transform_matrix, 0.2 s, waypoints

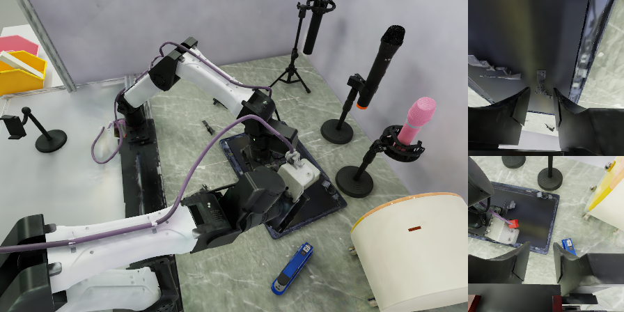R 326 -222 171, 82 31 -48, 34 -94 -3, 44. L 346 -3 30, 13 -2 -99, -99 -4 -12, 41. Camera 118 -482 741, 19 59 -79, 96 -29 1
right matrix: 0.457 0.343 0.821 0.326 0.143 -0.939 0.313 -0.222 0.878 -0.026 -0.478 0.171; gripper: 0.044
left matrix: 0.039 -0.991 0.126 0.346 -0.999 -0.042 -0.024 -0.003 0.029 -0.125 -0.992 0.030; gripper: 0.041

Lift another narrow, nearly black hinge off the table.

right matrix: 0.458 0.355 0.815 0.326 0.148 -0.935 0.323 -0.222 0.877 -0.027 -0.481 0.171
left matrix: 0.041 -0.991 0.128 0.338 -0.999 -0.045 -0.029 0.006 0.034 -0.127 -0.991 0.046; gripper: 0.042
